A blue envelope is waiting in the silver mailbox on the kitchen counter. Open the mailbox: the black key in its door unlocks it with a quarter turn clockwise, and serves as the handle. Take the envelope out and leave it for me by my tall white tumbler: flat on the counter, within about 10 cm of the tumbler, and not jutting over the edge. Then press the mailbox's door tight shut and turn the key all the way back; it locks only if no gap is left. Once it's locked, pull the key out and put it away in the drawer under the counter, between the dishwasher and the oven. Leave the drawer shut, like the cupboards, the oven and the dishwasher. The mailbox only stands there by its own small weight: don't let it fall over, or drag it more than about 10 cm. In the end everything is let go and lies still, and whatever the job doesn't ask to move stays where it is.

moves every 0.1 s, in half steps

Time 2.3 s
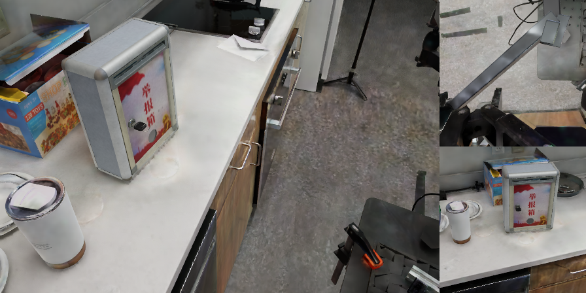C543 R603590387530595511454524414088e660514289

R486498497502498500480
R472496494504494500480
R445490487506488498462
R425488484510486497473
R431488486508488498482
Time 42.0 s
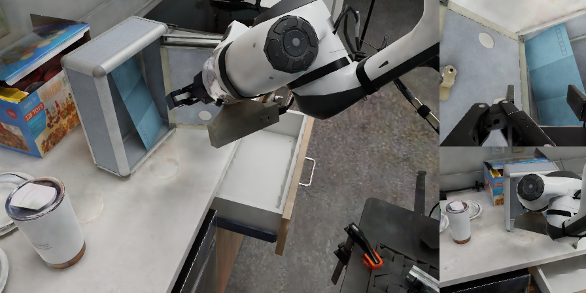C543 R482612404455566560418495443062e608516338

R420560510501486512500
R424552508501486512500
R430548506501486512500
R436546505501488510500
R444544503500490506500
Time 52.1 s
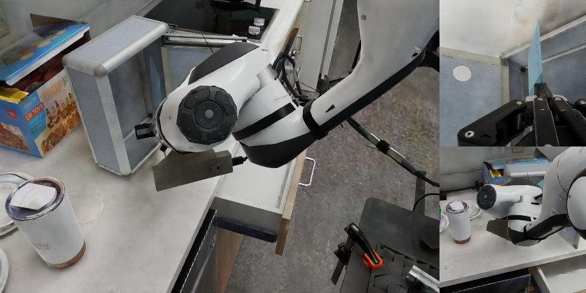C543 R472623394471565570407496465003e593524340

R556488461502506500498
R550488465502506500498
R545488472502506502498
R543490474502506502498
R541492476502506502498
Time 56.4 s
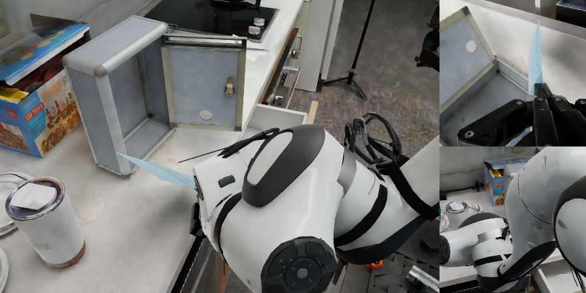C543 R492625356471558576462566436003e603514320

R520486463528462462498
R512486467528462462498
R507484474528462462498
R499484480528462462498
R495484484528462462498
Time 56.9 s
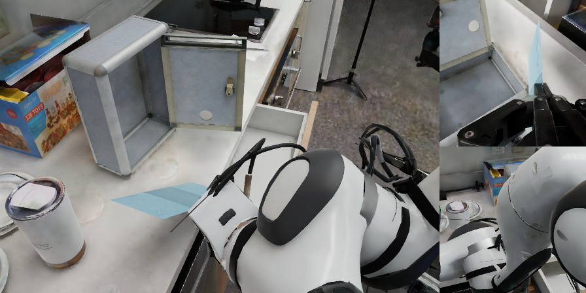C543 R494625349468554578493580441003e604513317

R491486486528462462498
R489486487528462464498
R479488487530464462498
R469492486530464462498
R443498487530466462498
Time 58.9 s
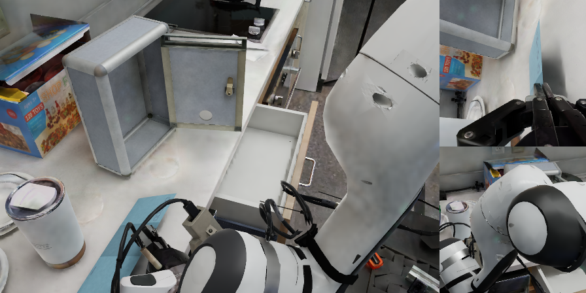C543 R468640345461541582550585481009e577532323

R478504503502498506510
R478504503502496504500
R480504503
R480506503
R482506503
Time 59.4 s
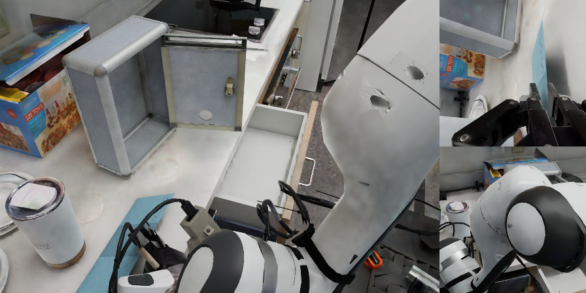C543 R467640345460540583549585483014e576533323

R488508501
R492506498
R496502498
hold
R500498498498500500509
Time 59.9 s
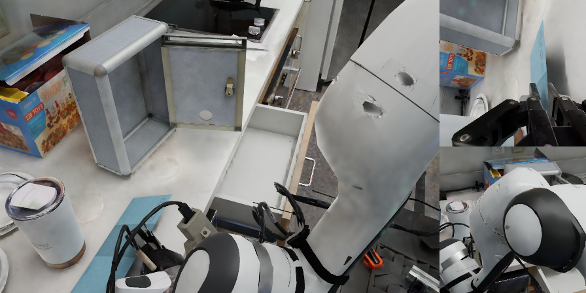C543 R466641345459539582549586483015e575534323

R502500500498500498509
R510506497493500486509
R516510495489500475500
R526514495486500461500
R530512494483500453500
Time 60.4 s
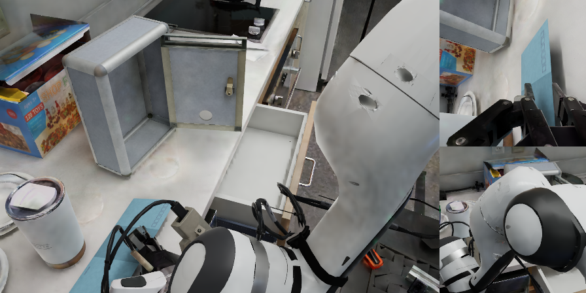C543 R467643344463547580557580480025e575534323

R538506492484500455500
R545500488484500457500
R555482483488500467500
R563464479491498476500
R563426481493498478500
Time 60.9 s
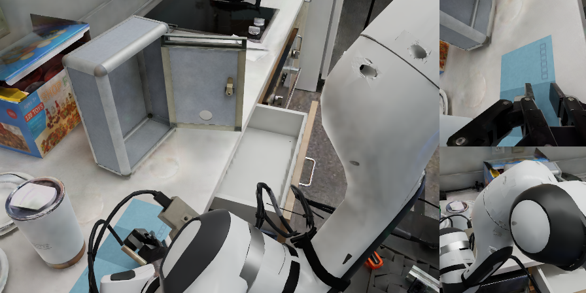C543 R472643342474559577571566474025e578531324

R565396484493498476500
R560390491493498476500
R556396495495498480500
R548434497497498484500
R544468500497498488500
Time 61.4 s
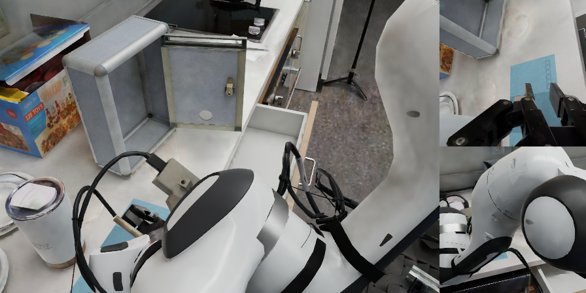C543 R476626340479563575576559472025e587523321

R540492500497498488500
R536502500497498490500
R532502500497498490500
R528498498498498492500
R524494499498498494500
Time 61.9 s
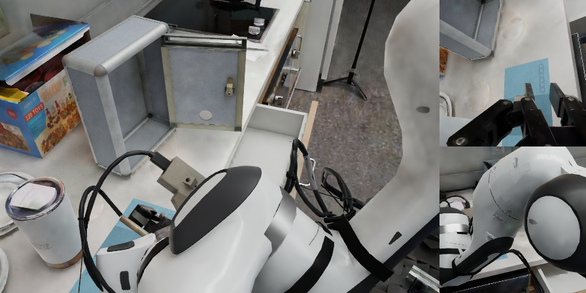C543 R479627340481564574578556472025e589522321

R516492499
R510494499
R504496500
hold
hold
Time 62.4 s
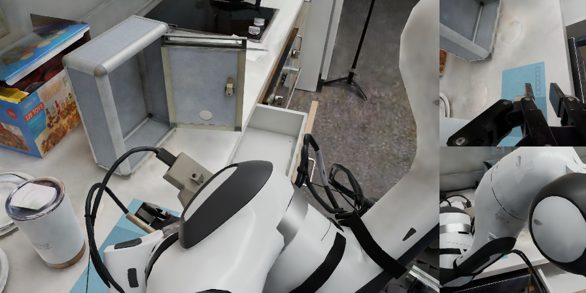C543 R481626340481564574579555472025e591520321

R496504500
R496504500
R496504500
R496504500
R496504500
R496504500
R496504500
R497494514496502502500
R499484526494504502500
R503458560488510505493
R507430586482514507493
R508404610479516511490
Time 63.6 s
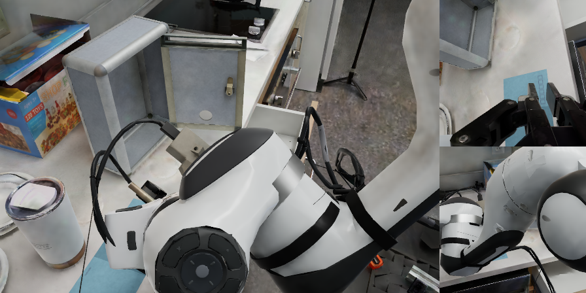C543 R481622348483570570576554464017e595518322

R509390622479516513495
R513388623479516513491
R514392619479516511495
R514396615477516511492
R512400614477518511495
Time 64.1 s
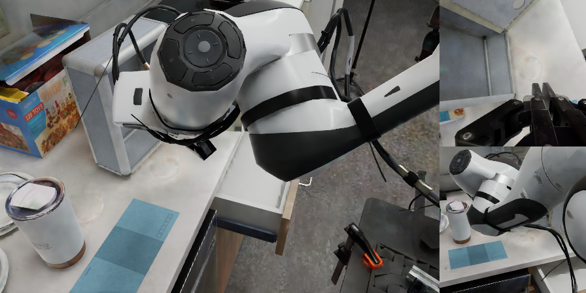C543 R483605370485578560567553448008e605513323

R512400616475518511493
R510404616475518511500
R510408618473518513500
R512414619471518514500
R514430607471518512500
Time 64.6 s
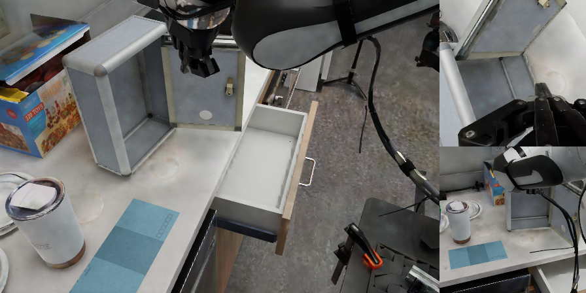C543 R487585396483587546552548429001e609512326

R515444595472518510500
R513458583472518508500
R505476556478512503500
R503478556478512503500
R505478560476512503500
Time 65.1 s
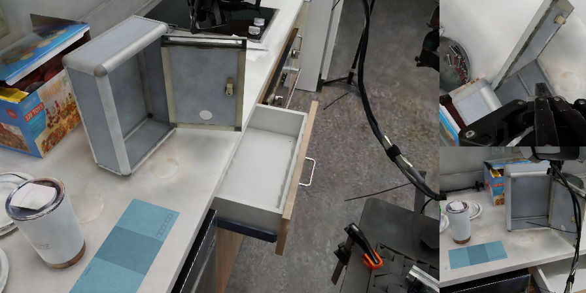C543 R490576411480591536540541418001e609514332

R508470570472514506500
R507476560476512503500
R510482566474514505500
R512488567470516508500
R511492563470514508500
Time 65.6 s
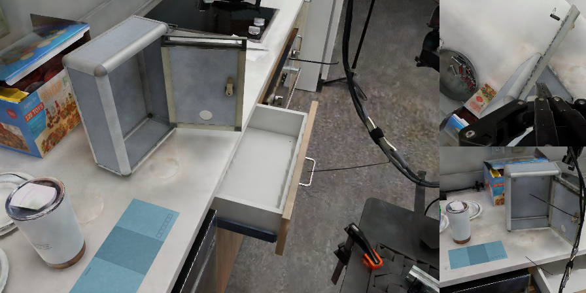C543 R493571423477594527530533410001e608516338

R521516563466516510500
R529540557465518512500
R526544539468514510500
R530558530470514510500
R531564524469516512500
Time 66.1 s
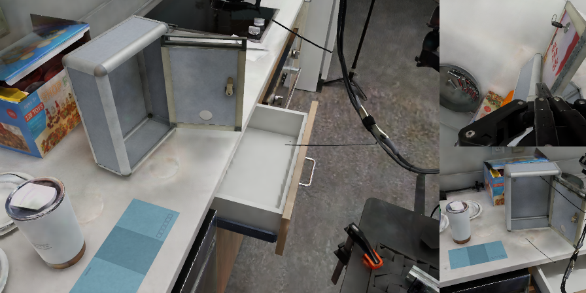C543 R500577434470595511515516402001e609519346

R529562518473514512500
R533576514474514509500
R532586508476512509500
R522572499482508507500
R512564467488506505500
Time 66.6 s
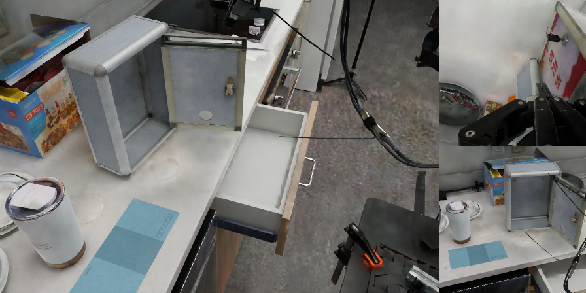C543 R505589438463593500505502400001e611520349

R503554438494506502500
R501538438
R502522418498504498500
R501508404500508498500
R500502390500512498500
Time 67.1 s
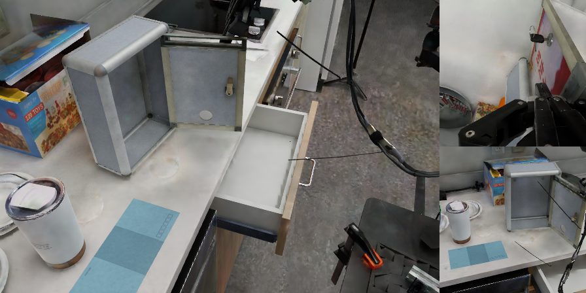C543 R503594429460592499503500400001e612518345

R494502382500516498500
R488502381498518496500
R484504383498518498500
R472506393498520498500
R465506402498520498500
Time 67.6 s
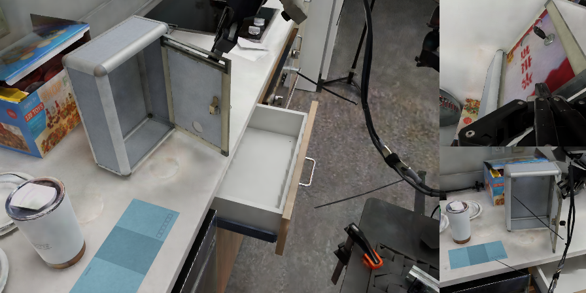C543 R496594410459591502494500400001e613513334

R457508408500520498500
R474508435500514496500
R467508448502514496500
R455506454502516496500
R439506453502518496500
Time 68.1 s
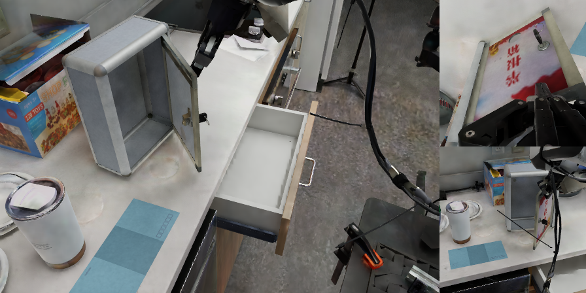C543 R487593399458591506486500401001e612513331

R450508461500514496500
R434510472500514498500
R421510484500514498500
R403510489500516498500
R392512496498516498500
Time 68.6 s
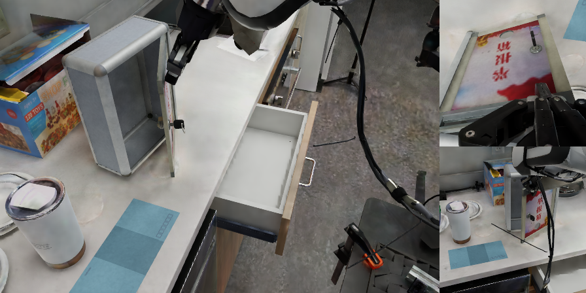C543 R476593393459591510478500403001e607515332

R386512502498518498500
R412514511498514498500
R448518509500510496518
R480522503500508496518
R516536493502508498537
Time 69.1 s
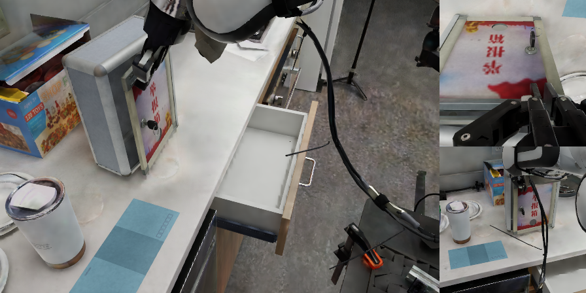C543 R465595392457590511472498404017e600519337

R537550484504506502528
R541550480504506502519
R551558479504506502521
R551554481504506504511
R549550483502506504510
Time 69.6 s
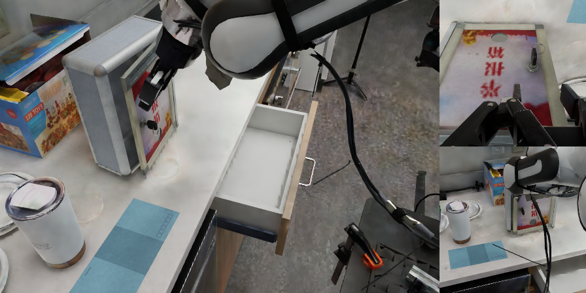C543 R468604391453587514471500404050e601518336

R547546483502506504500
R541540484
R535528484
R529522486500502500500
R525518489
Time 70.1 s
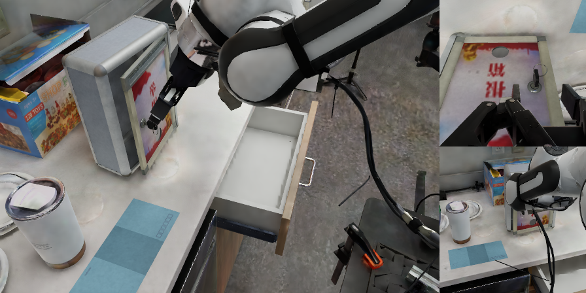C543 R471610391450585516469500405051e603517336

R525518489
R523520489500502500500
R523522487
R521520487
R519514487
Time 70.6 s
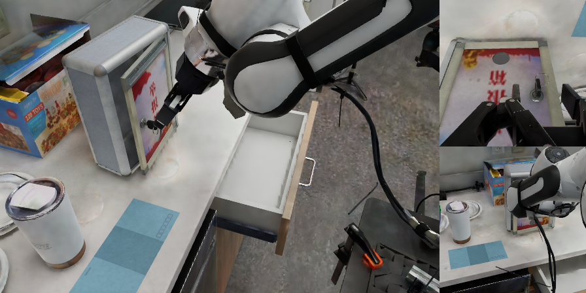C543 R473613391449584516468499405051e603517336

R515508489
R513504489
R513504489
R513502489
R510502491
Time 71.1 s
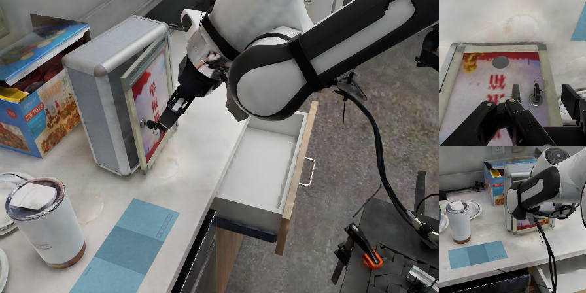C543 R474614390450585516468499405051e603517335

R506500494
R504500496
hold
hold
hold
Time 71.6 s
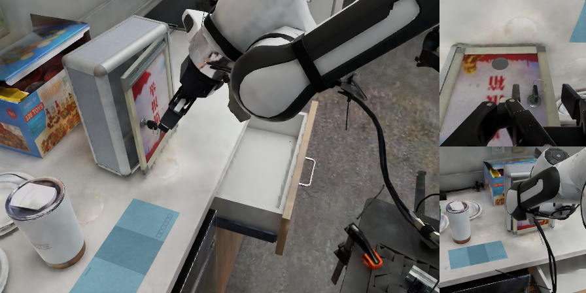C543 R475614389450585516468500405051e604516334

hold
R492502502500498500476
R486502505500498500476
R474506509500496500476
R463512514500494500487
